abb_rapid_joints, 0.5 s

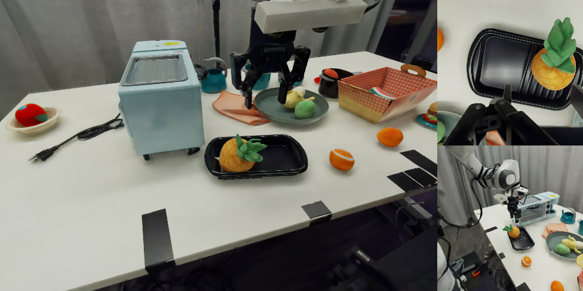R joints 15 -3 3 -136 0 134 28, 467 147 188, -1 0 -100, 18 98 0, 68. Camera 147 387 388, 73 -30 -62, -41 -91 -3
MoveAbsJ [14.5,-2.7,2.9,-136.5,0.0,134.3,28.4], vmax, fine, tool0;
g_MoveTo 68.4;

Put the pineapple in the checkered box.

MoveAbsJ [16.2,-2.1,5.0,-135.7,-0.1,134.2,32.7], vmax, fine, tool0;
g_MoveTo 67.7;
